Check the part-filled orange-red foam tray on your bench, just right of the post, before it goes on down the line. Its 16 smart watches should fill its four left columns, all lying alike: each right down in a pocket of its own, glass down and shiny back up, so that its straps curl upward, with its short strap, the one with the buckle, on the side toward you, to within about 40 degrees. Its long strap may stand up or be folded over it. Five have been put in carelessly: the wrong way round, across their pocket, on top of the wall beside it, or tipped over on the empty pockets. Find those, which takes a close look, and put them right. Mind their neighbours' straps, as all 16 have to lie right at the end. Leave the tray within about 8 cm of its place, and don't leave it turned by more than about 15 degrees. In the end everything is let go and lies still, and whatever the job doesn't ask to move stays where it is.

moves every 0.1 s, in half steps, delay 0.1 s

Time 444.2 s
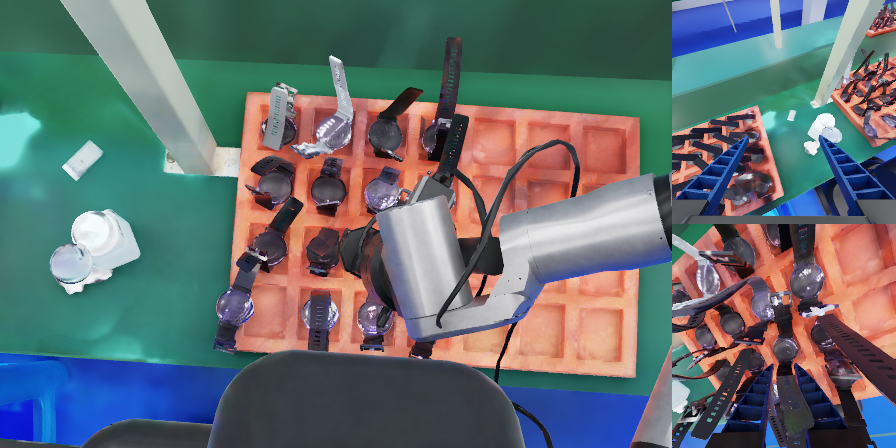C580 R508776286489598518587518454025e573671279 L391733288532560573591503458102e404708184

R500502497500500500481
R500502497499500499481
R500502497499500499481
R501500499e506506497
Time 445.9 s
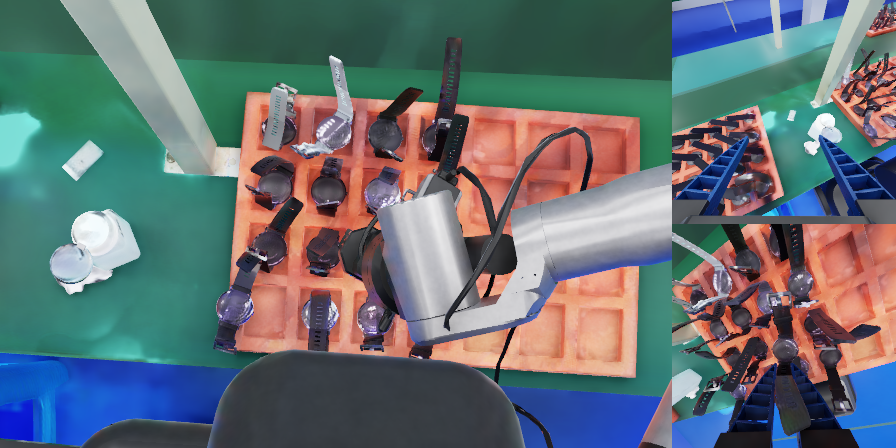C580 R509760283491598516587516453020e575661279 L391733288532560573591503458102e404708184

R496402499
R496418499496502496490
R497434500490506491490
R496450507487510485490
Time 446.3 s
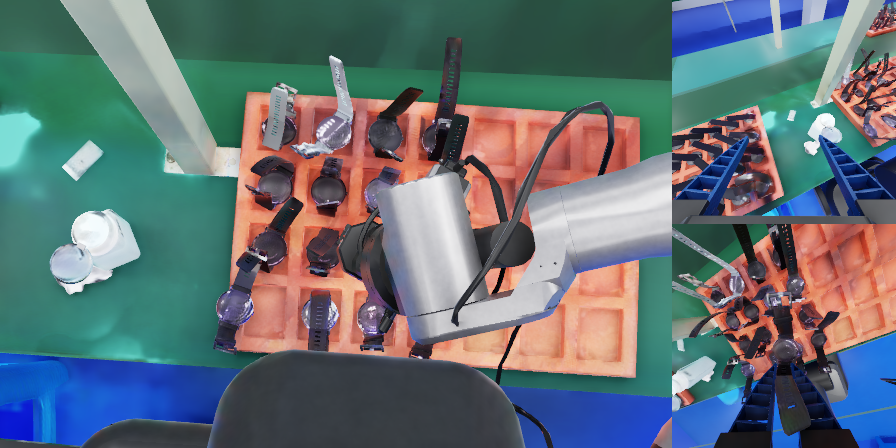C580 R509744281495599510586510450020e574650279 L391733288532560573591503458102e404708184

R495464506482510481490
R493472505482510481490e444468514
R493474505481510482490e444466511
R498478509487508485490
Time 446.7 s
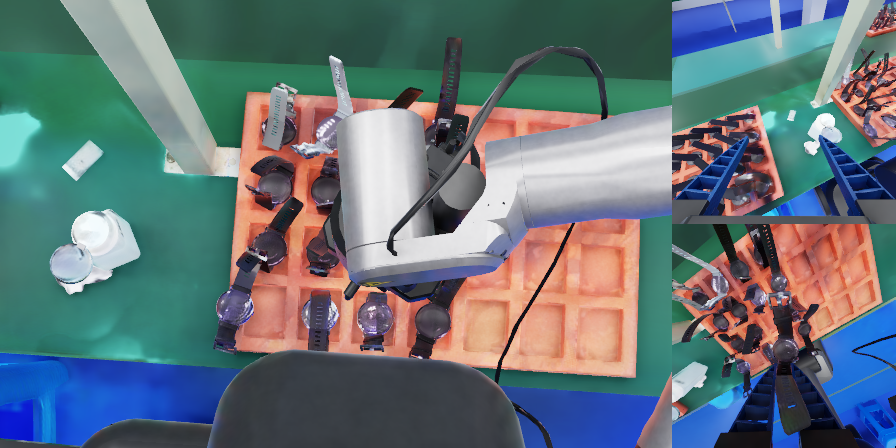C580 R509738280509599494582489444020e566645281 L391733288532560573591503458102e404708184

R498484509491508489490
R499492501500544492490
R497498503511584491490e490472496
R499500501514592491490e491468495
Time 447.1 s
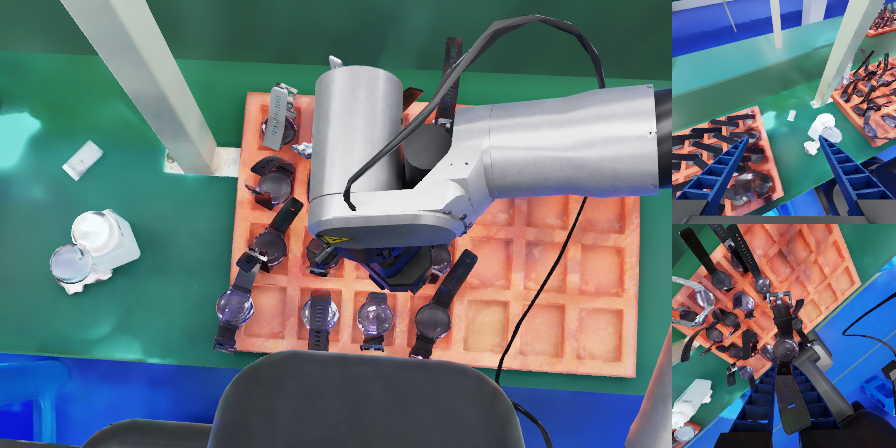C580 R508736280513599490564483425020e561642282 L391733288532560573591503458102e404708184

R503498506515592489490
R501498501514592491490
R500498500514592491490
R501498501512592490490
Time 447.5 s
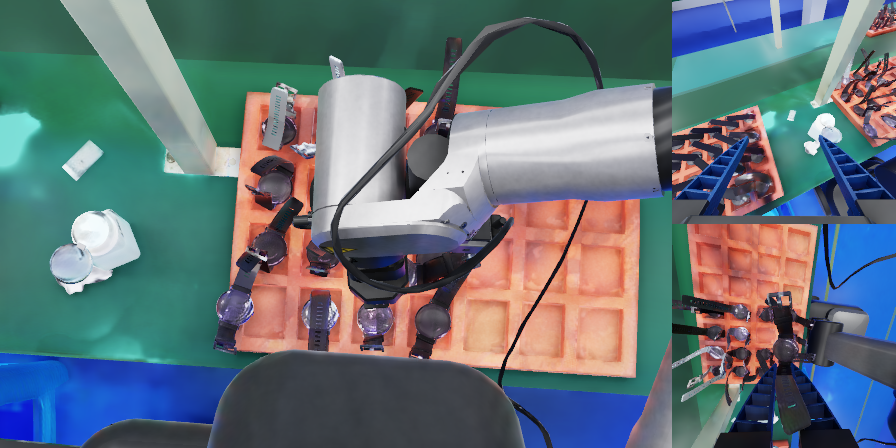C580 R509736281513599490495491401020e560637281 L391733288532560573591503458102e404708184

R501498501512592490490
R499500501514592491490e496500502
R499500501514592491490e497506503
R497500497512592492490
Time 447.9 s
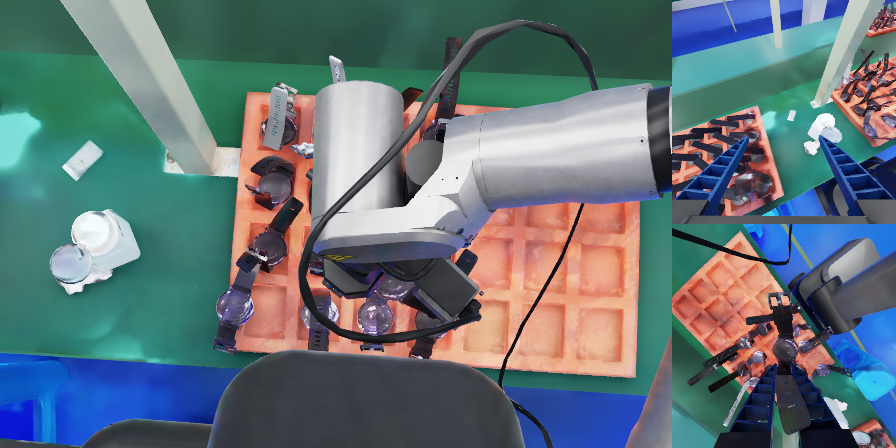C580 R509736281514599490429503429020e558634280 L391733288532560573591503458102e404708184

R499500499512590490490
R499500499512590490490
R499500501514592491490e496510504
R500498503515592489490e499516507
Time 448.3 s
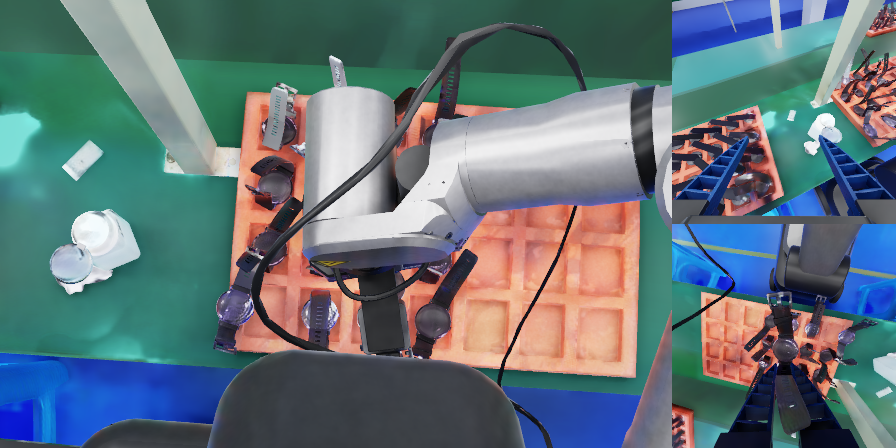C580 R509736280514599490401513495020e556633280 L391733288532560573591503458102e404708184

R496500499512592492490
R494500500507550495490
R499500501501508499490
hold
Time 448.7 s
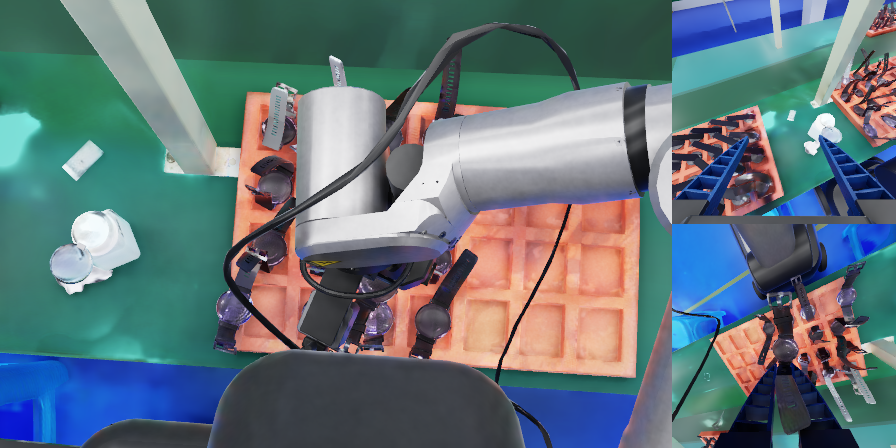C580 R509736280514599490411517543020e555634281 L391733288532560573591503458102e404708184

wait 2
R497516521499502499490
R493534543
R495548550497506500490
R495554547496506499490
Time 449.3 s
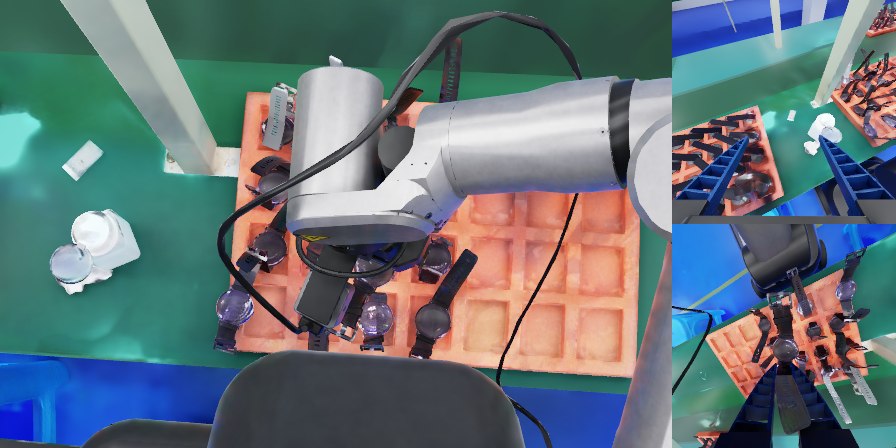C580 R508741287514598489412517544020e553639282 L391733288532560573591503458102e404708184

R495552544496504499490
R500560527
R508568512
R510568501e505560507
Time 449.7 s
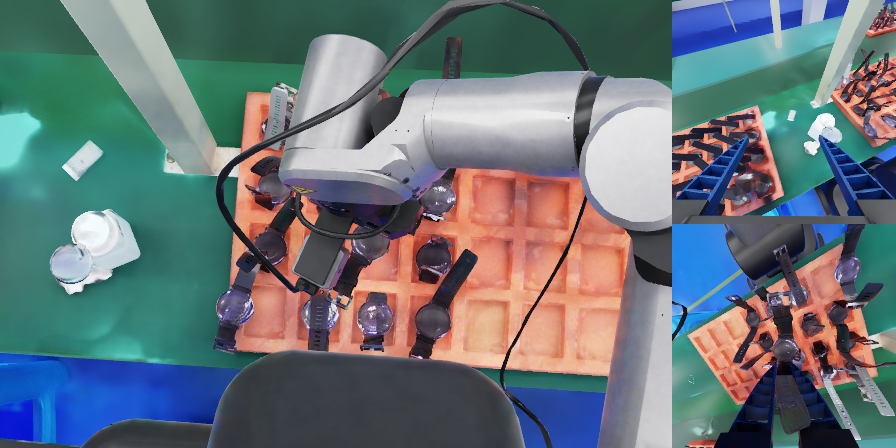C580 R508751294514598487413518546020e550647284 L391733288532560573591503458102e404708184

R511568499e509566505
R507566493
R505558494
R506540497
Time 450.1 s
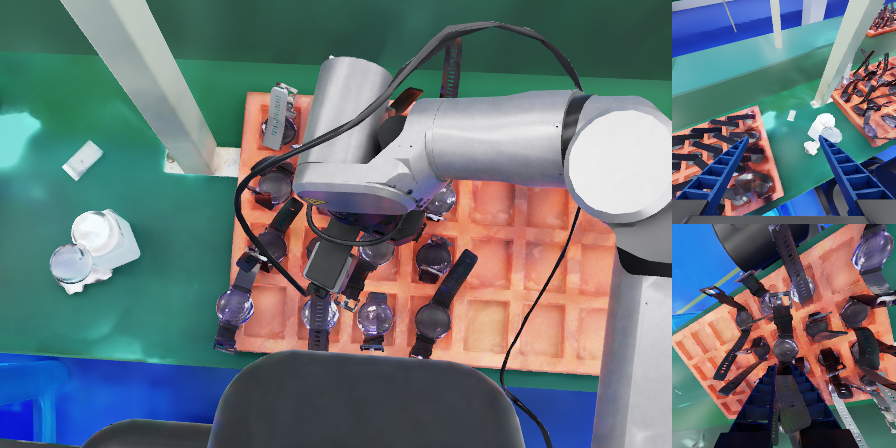C580 R510766294514598487413519546020e551659285 L391733288532560573591503458102e404708184

R504532498e507538498
R501530499e508538497
R498526493
R500520497
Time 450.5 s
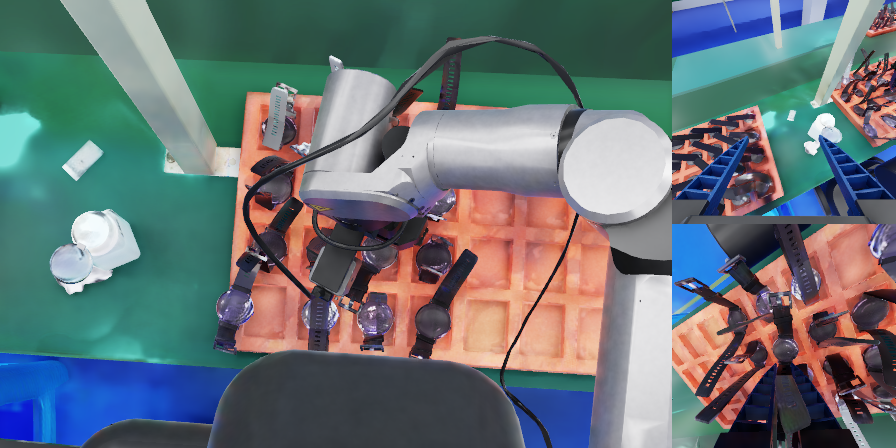C580 R511771294514598487413519546020e551664285 L391733288532560573591503458102e404708184

R500518500
R501516499
R500510500
R500508500e506518497
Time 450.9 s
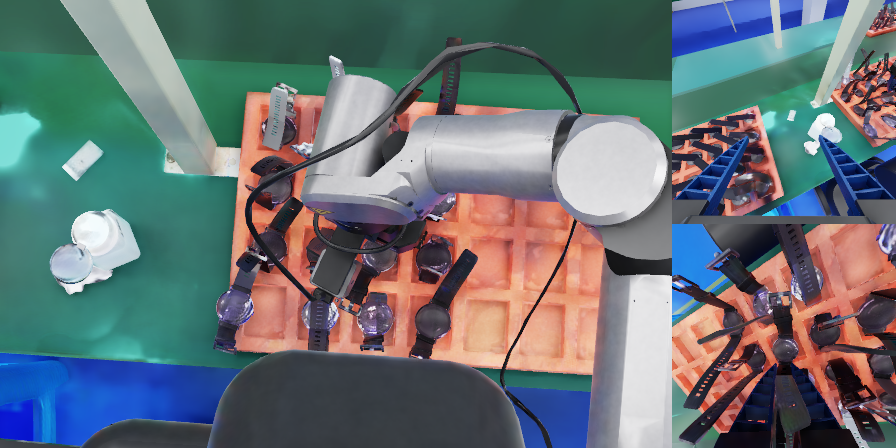C580 R511774294514598487413519546020e551667285 L391733288532560573591503458102e404708184

R499510499e506520497
R497510497
R499510501
R499506499
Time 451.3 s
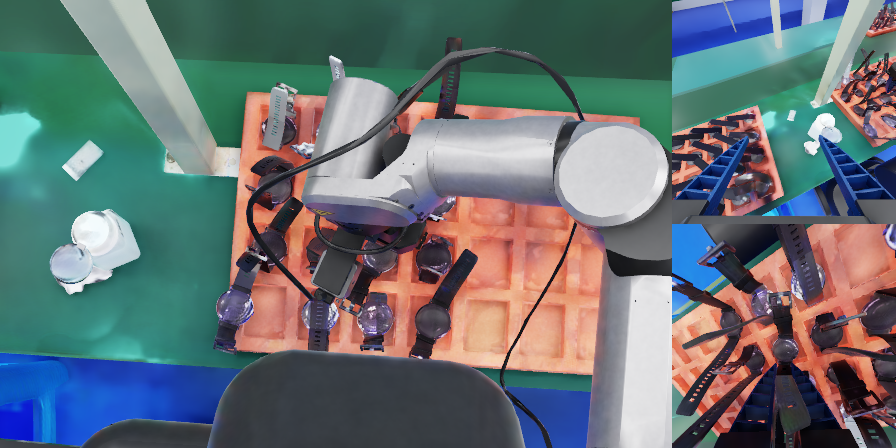C580 R511776294514598487413519546020e551669284 L391733288532560573591503458102e404708184

R499504499
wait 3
R499500499500500500514
R499500499500502500513
R500500500500502500510
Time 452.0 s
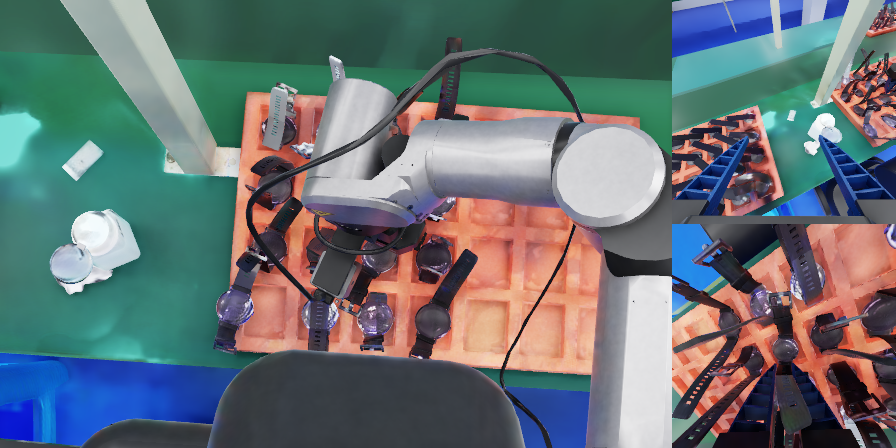C580 R511777294514598487413519546025e551670284 L391733288532560573591503458102e404708184

hold
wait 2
R497478503
R493456507
R484424512
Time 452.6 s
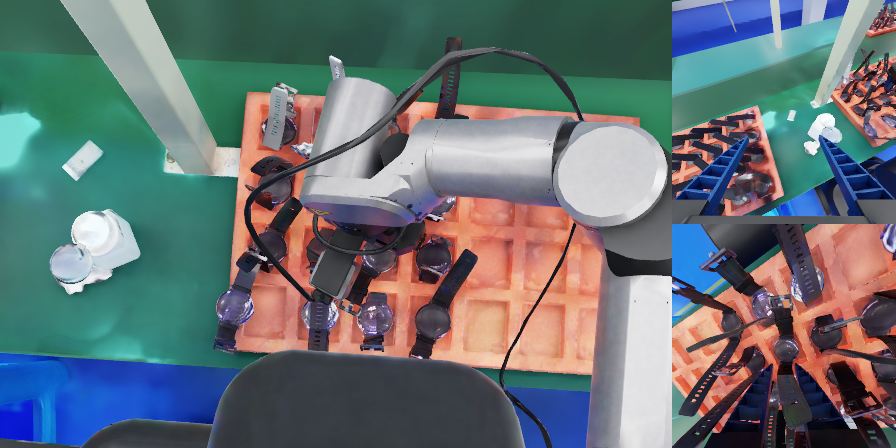C580 R510773294514598486413519546031e551667284 L391733288532560573591503458102e404708184

R479406511
R460416496502498510513
R444432479501496514513
R439460463499490516507
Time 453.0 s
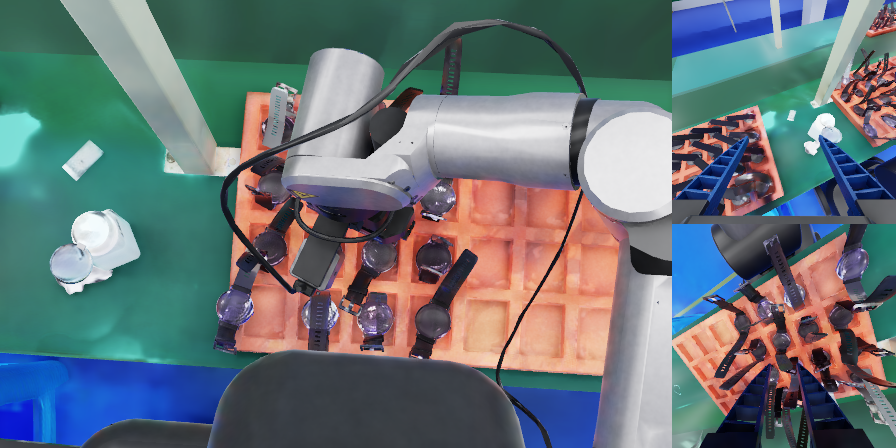C580 R503757292509599486412515545042e551659285 L391733288532560573591503458102e404708184

R440480462501488517500e489478501
R441490457498488517500e489484501
R468494476499490510500
R465496473499490510500
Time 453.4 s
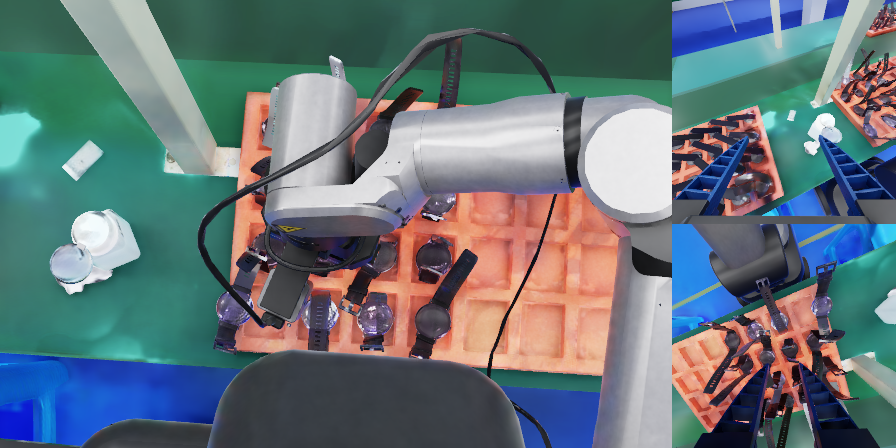C580 R493754285500599486408506539043e550656285 L391733288532560573591503458102e404708184

R449496464501488514500
R439496458499484518500
R463496472499490510500
R468498473499492510500
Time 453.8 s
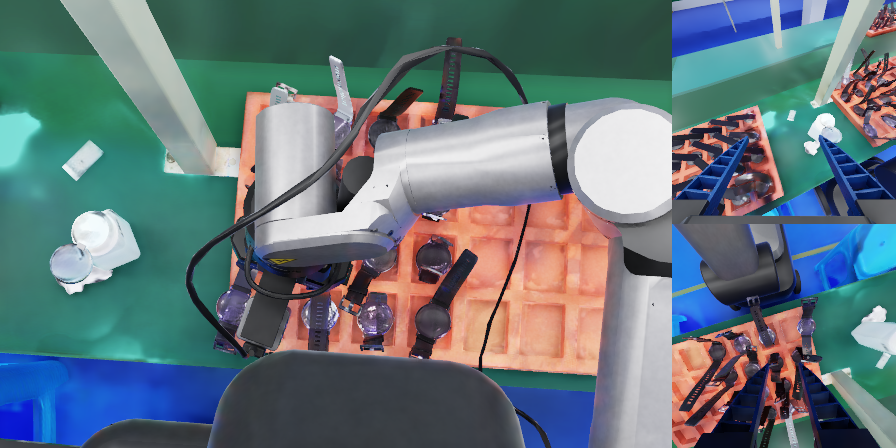C580 R483754278492599485405497531043e548657285 L391733288532560573591503458102e404708184

R459498471499488513500
R459496468498488511500
R466496475500492508500
R472498480500494508500
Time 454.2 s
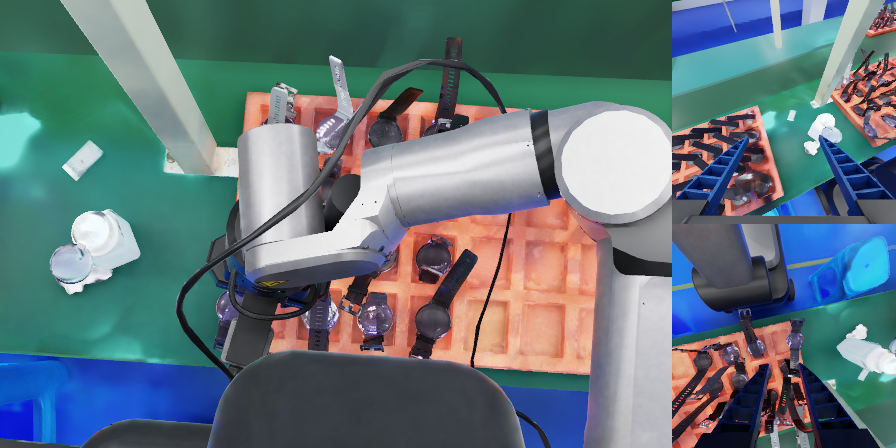C580 R475753273485598484404489524043e546658285 L391733288532560573591503458102e404708184

R478498483499494507500e497514500
R482498487499496504500
R487498488500496503500
R490500491
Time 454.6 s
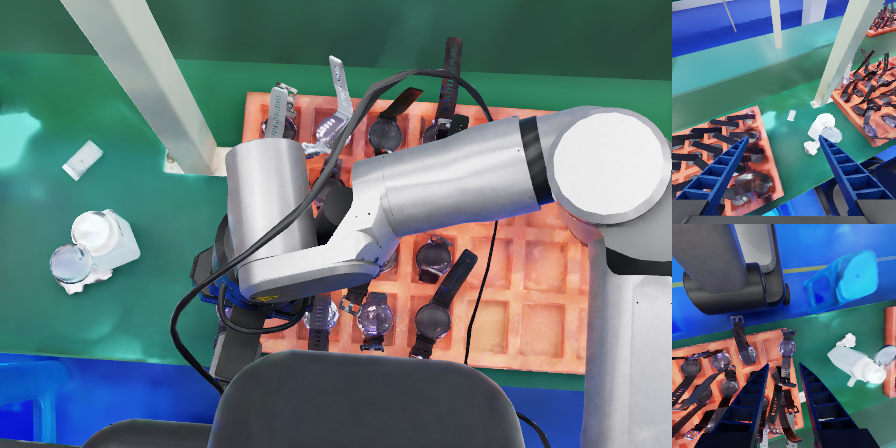C580 R471753271482597483403486521043e545660285 L391733288532560573591503458102e404708184

R491500492500498503500
R490498493499496504500
R491498495
R491498495
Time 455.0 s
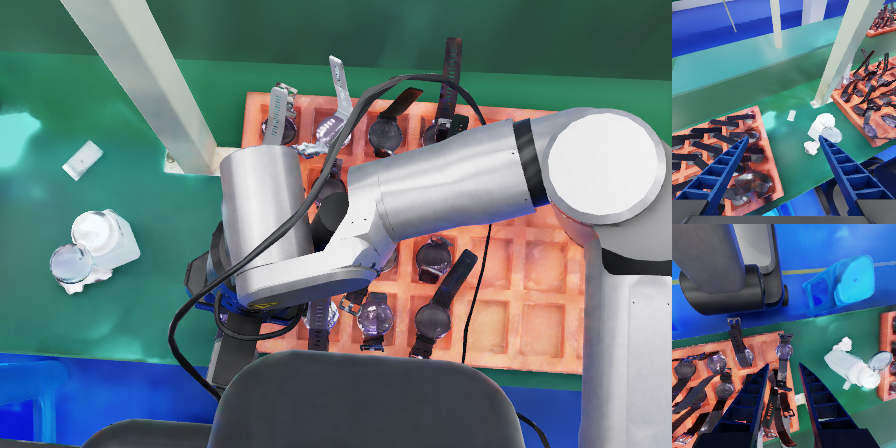C580 R470753269481597483403484519043e544660285 L391733288532560573591503458102e404708184

R493498493500498503500
R496498496
hold
hold
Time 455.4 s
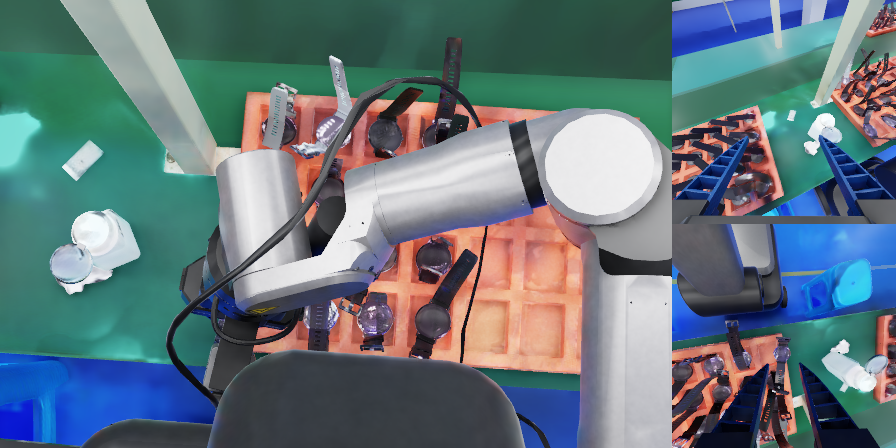C580 R469753268480596483403483518043e544661285 L391733288532560573591503458102e404708184

hold
R494524497500504500500
R491548492501506501500
R491566483
R491564483
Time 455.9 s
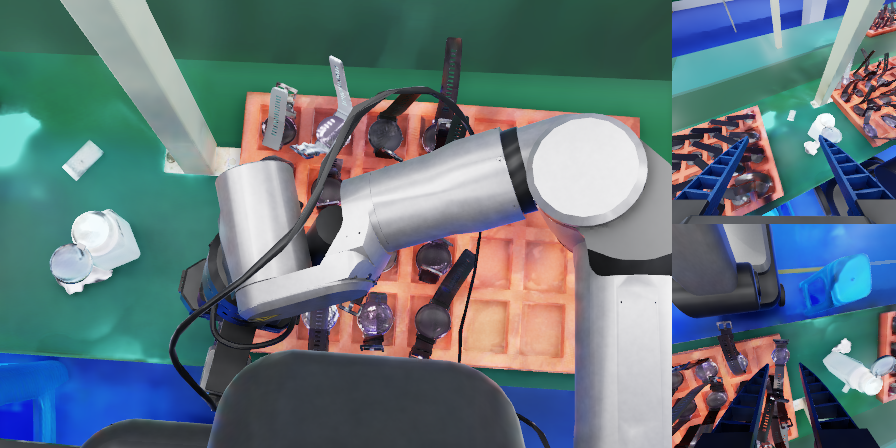C580 R467760268478596484404482520043e542665285 L391733288532560573591503458102e404708184

R491554486
R492544490e490540491
R494538492e494538492
R494532492
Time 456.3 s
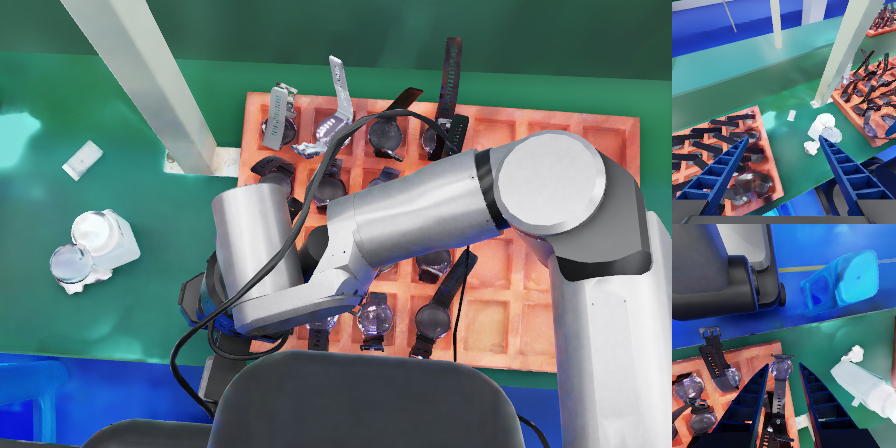C580 R465770266478596484404482521043e539672283 L391733288532560573591503458102e404708184

R495524493
R497520494
R497514494
R497512497
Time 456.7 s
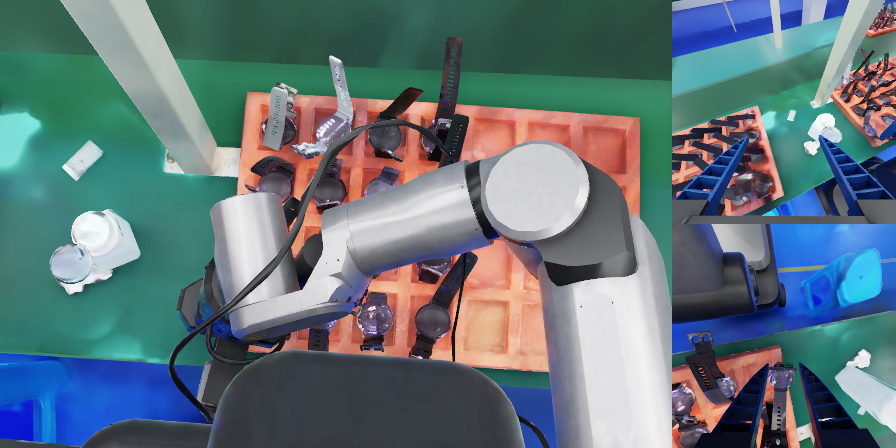C580 R464774265479596484404482520043e538676282 L391733288532560573591503458102e404708184

R497512497
R497512497
R498510496
R500510497
